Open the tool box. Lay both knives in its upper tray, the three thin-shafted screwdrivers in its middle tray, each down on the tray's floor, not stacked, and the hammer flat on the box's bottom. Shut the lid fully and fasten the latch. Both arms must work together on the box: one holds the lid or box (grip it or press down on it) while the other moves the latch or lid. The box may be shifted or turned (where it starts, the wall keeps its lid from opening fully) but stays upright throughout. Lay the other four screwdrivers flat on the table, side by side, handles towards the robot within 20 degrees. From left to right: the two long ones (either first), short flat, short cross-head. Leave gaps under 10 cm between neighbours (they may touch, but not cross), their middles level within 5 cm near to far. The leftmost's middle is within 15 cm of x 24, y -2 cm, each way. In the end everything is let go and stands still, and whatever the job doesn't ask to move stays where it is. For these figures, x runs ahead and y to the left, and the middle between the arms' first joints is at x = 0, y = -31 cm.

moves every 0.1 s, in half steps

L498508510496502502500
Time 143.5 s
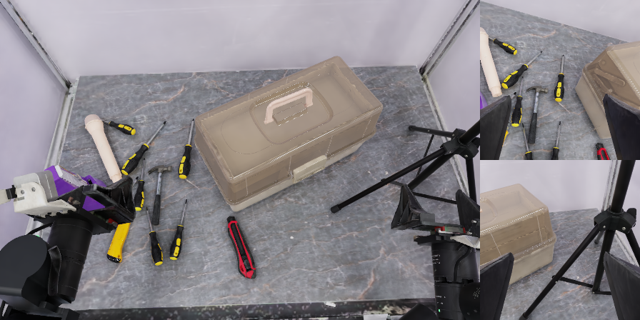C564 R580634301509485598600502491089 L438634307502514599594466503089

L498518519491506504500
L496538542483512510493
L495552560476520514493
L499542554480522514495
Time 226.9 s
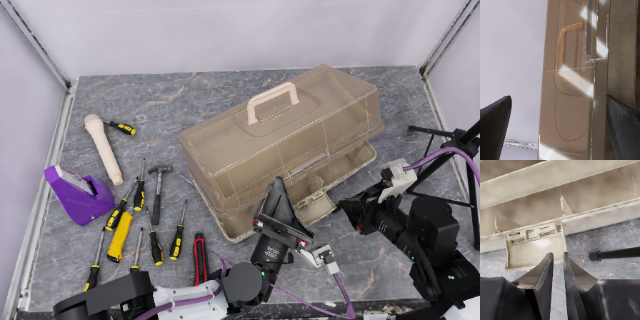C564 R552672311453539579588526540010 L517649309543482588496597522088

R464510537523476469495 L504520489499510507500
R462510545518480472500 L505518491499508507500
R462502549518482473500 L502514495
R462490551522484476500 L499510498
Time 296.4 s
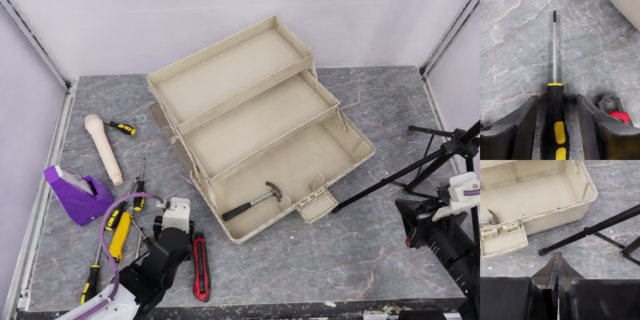C564 R572650303473530592596500528000 L461707304508561579599504487037

L493512499
L492510497
L490512494
L492512493
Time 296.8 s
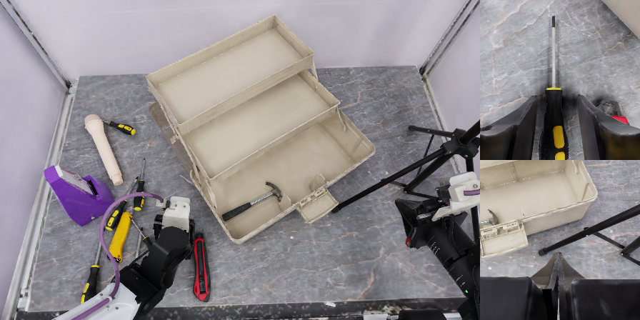C564 R572650303473530592596500528000 L461707305509560579599503487037

L489514492
L492512493
L493510495
L495510494497500504491
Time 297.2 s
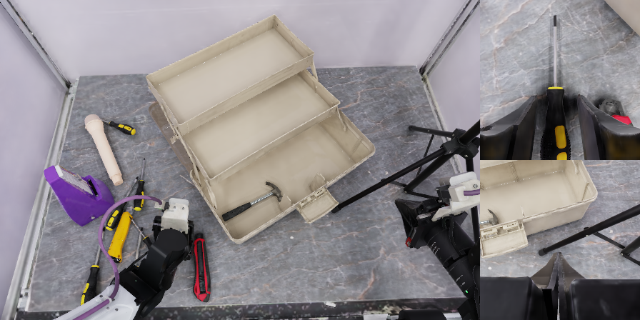C564 R572650303473530592596500528000 L460707305509559580599502487037

L495510494497500504491
L495508494495500503493
L494508492
L494508492
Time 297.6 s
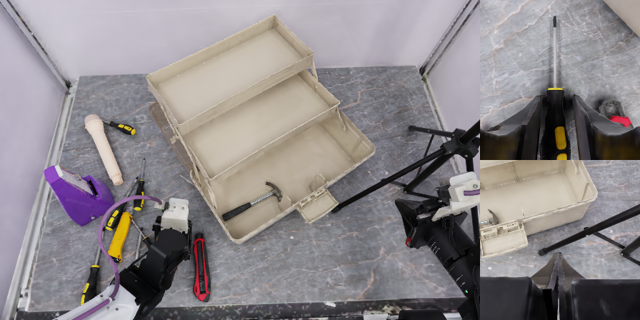C564 R572650303473530592596500528000 L460707305510558581599502486029

L494508492
L494508492
L494508492495500504472
L494508492495500504472
L495508494497500504480
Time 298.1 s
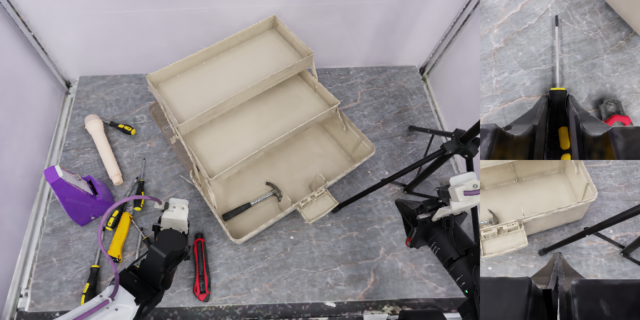C564 R572650303473530592596500528000 L460707305510559580599502486017

L495508494497500504484
L495508494497500504484
L495508494497500504484
L495506494
L495506494
L495506494
L495506494
L496506495
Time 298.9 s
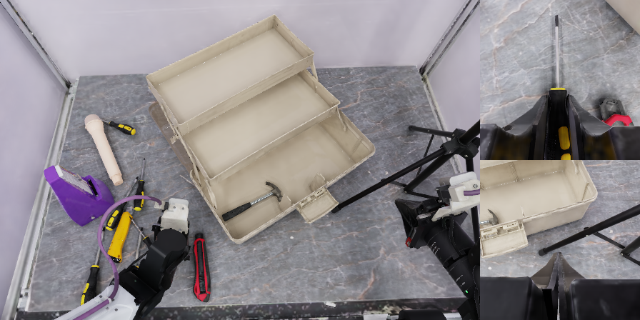C564 R572650303473530592596500528000 L460707305510559580599502486017

L496506495
L496506495
L496504497
L497494495
L501482493
L501454484
L506428480
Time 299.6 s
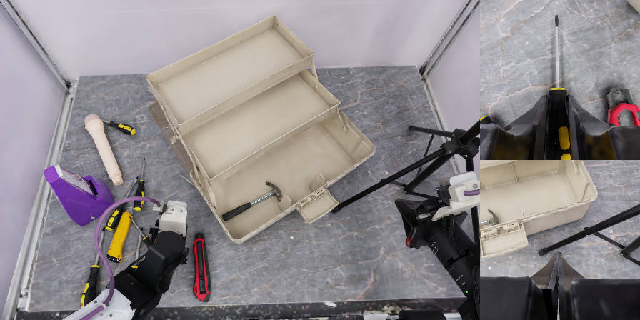C564 R572650303473530592596500528000 L458707301507562578599506486017

L514396473
L521366479509500491490
L531340494513504485490
L530330503512508483490
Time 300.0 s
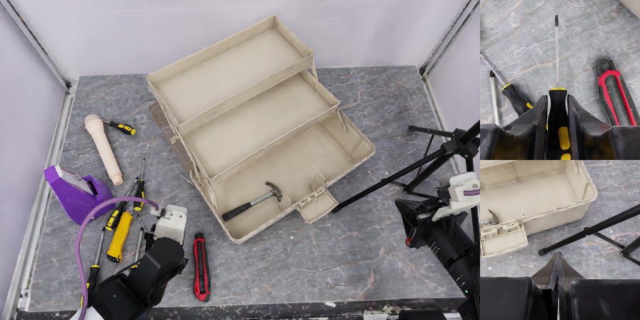C564 R572650303473530592596500528000 L458693295509564576598509481017

L537324518509514482490
L538362519509514482490
L546360527507522483490
L551356533507528483490
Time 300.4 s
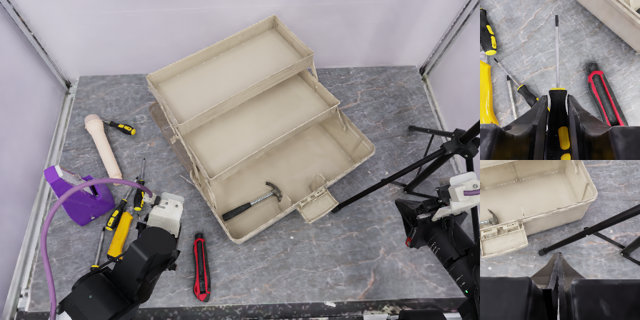C564 R572650303473530592596500528000 L460677295514566574596509474017

L548370535511524481490
L559350545516528477490
L567380552516530477490
L581382572516532477490
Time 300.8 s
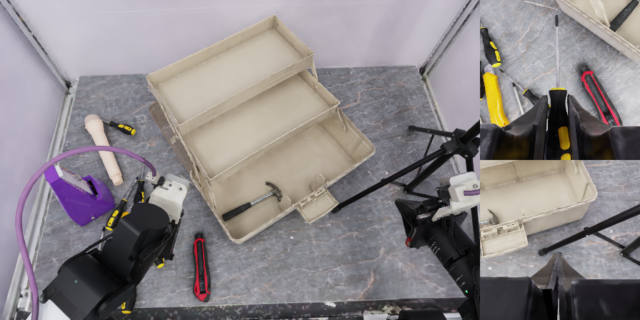C564 R572650303473530592596500528000 L464665298521569569593507464017

L584394579519528475490
L588420587520528477490
L592428591523526474490
L597420605527526469490
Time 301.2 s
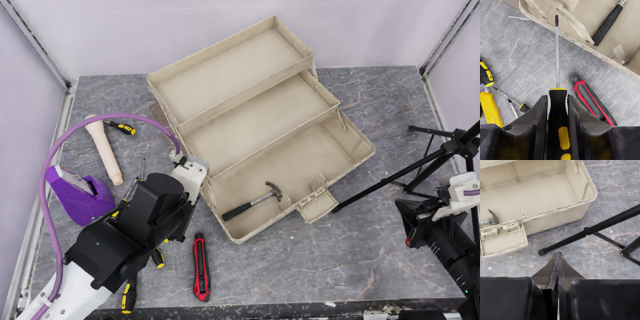C564 R572650303473530592596500528000 L470667304526575561588506454017

L587410594533520467490
L575406582534514468490
L589400593538518464490
L590396590539516461490
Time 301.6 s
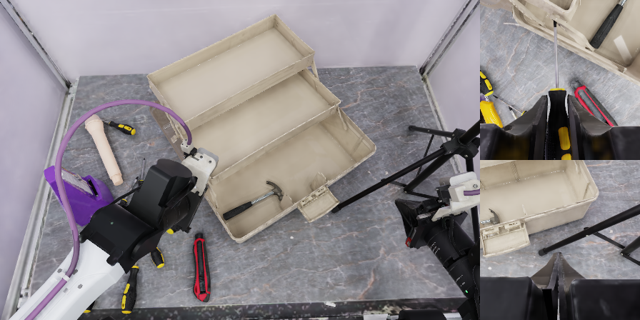C564 R572650303473530592596500528000 L472669308526578556586507450018

L589396588541516460490
L583394576542514458490
L577392568542512458490
L575392568542512458490
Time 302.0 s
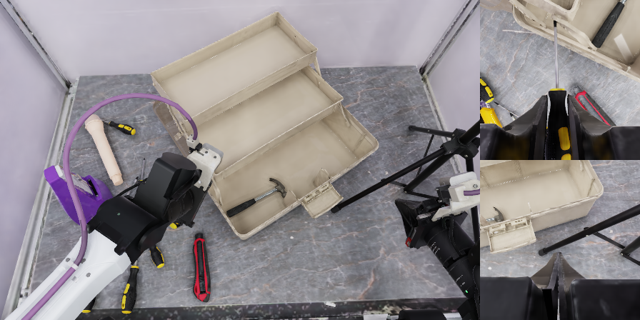C564 R572650303473530592596500528000 L474669310527579556586507449017

L577392568542510458490
L574394567540510459490
L591398589541516460490
L582408587540512463490
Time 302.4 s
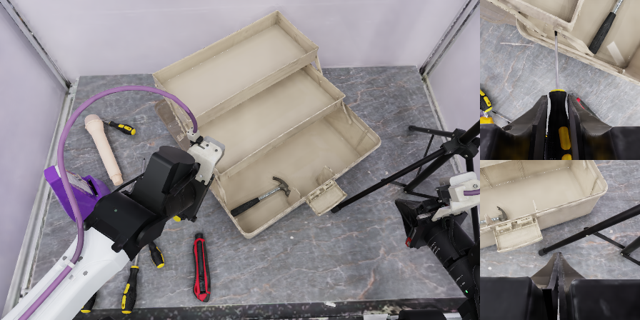C564 R572650303473530592596500528000 L477664312533575557584503446017

L588432600534516468490
L577450592532512474490
L591454612534516473490
L602456626535520470490
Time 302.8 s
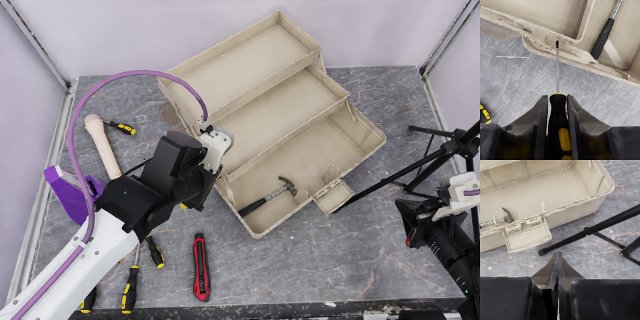C564 R572650303473530592596500528000 L482665317537577552582500442017

L594450617536516469490
L597442624540518468490
L574420600543512470490
L565410593545508470490
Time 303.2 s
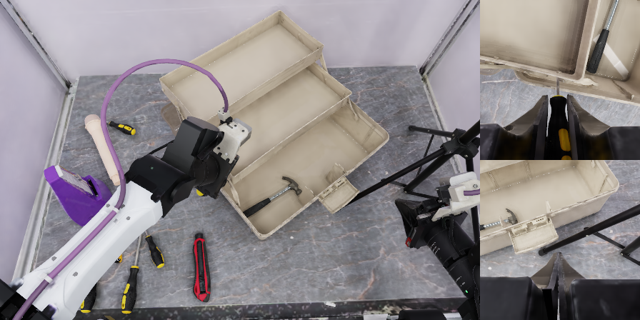C564 R572650303473530592596500528000 L490669323543578545576495435015

L573410611548508470490
L560416602545504474488
L549466588525506488500
L541514576509508500500
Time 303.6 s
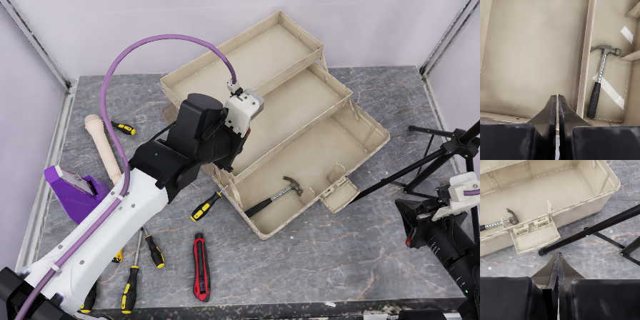C564 R572650303473530592596500528000 L501657336557562555571496430000

L500500500500500500500
L500500500500500500500
L483494484
L489494496
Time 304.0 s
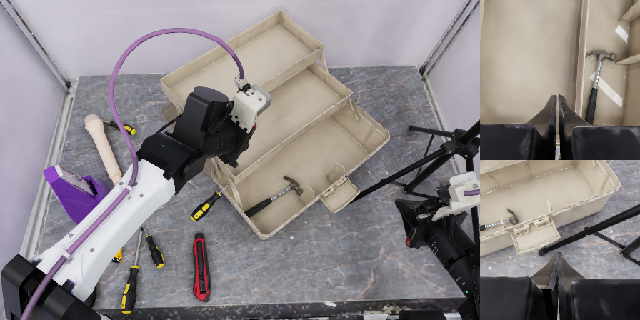C564 R572650303473530592596500528000 L503657337560561552568495427000

L489504501501494502500
L488504503502492504500
L487504504502492504500
L487504504502492504500
L487504504502492504500
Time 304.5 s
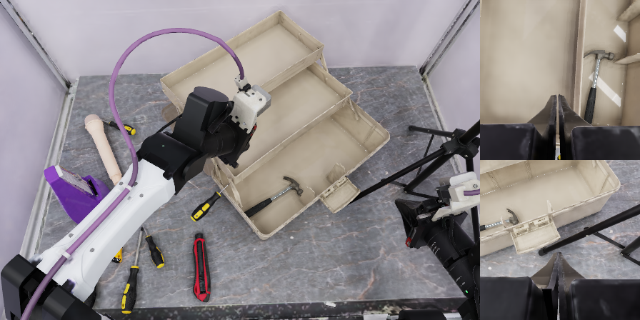C564 R572650303473530592596500528000 L503657337560561551568495427000

L487504504502492504500
L488504503502494504500
L492504502
L495504498
